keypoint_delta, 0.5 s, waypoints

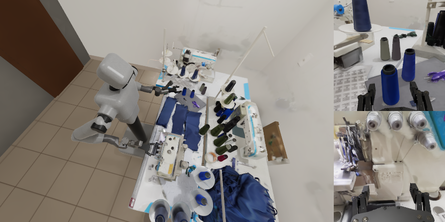R -104 1033 229, 95 21 -22, -23 0 -97, 72. L 144 989 881, 95 14 29, 29 -1 -96, 62. Camera 1129, 0 86 52, 100 0 0

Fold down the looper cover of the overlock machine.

R540500494501500504499500495 L500500500501500495499501504
